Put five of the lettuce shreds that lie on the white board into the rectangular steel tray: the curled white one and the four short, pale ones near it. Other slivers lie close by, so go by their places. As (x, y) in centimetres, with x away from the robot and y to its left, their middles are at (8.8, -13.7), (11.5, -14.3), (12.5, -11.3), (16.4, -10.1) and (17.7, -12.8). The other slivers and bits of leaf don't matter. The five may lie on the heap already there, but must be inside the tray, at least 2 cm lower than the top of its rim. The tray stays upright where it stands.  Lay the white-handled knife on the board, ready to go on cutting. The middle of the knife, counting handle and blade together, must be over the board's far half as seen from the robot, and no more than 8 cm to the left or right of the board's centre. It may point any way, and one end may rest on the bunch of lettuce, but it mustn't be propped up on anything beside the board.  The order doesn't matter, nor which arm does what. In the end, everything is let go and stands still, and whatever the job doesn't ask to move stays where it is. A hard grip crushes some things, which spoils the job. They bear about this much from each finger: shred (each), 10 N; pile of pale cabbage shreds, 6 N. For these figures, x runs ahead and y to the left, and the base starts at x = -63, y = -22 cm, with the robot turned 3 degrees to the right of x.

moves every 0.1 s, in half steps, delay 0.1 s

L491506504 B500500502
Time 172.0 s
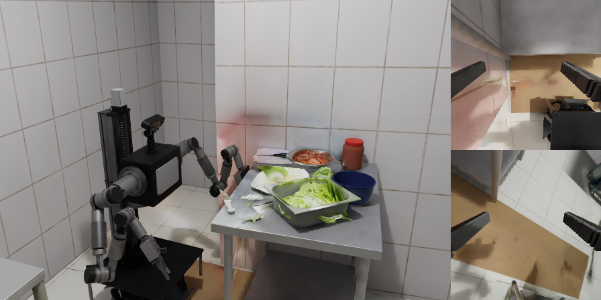C520 R441773601553580474512462408092e374771601 L537773784531594488464499407092e492764808 E500523

L483512511
L468524517
L455534523
L465528519
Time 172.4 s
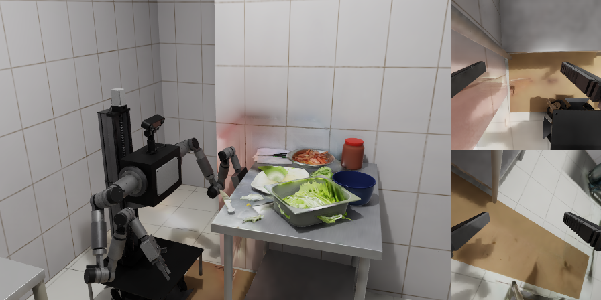C520 R441773601554580474512462408092e374771601 L532777786531594487464499407092e489767810 E500523

L477518512
L489508509
L498500505e500500515
L502496504e505498513
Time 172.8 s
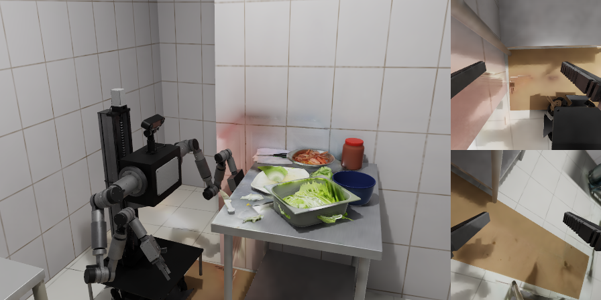C520 R441773602553580474512462408092e374771601 L528781788530594488465499406092e484771812 E500523

L500498504
hold
L502498504
hold
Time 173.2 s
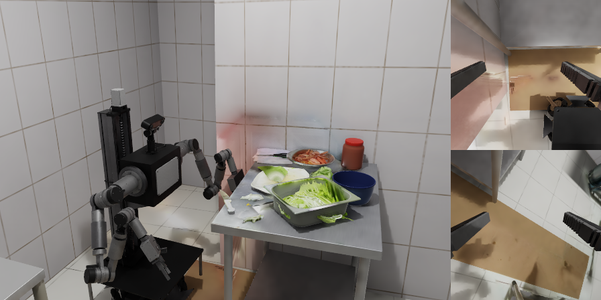C520 R441773602553580474512462408092e375771601 L528781788530594488464499407092e484770813 E500523

hold
hold
R500486500e500486500 L500484500e500486500
R500472500e502472499 L500470500e500472500
R502466499e485464511 L500468500e490464502
